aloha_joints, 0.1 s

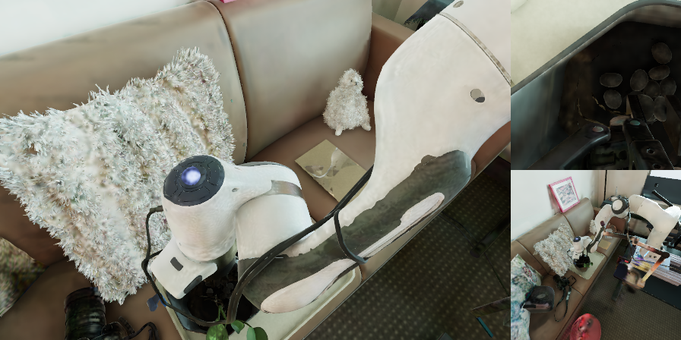R joints -11 82 40 -84 -71 138 -85, 568 275 100, 0 0 -100, -58 -82 0, 21. Camera 381 338 697, 49 -39 -78, -60 -80 2
[-0.185, 1.431, 0.693, -1.469, -1.239, 2.415, -1.475, 0.23]

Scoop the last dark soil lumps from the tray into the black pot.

[-0.220, 1.348, 0.726, -1.550, -1.212, 2.379, -1.471, 0.37]
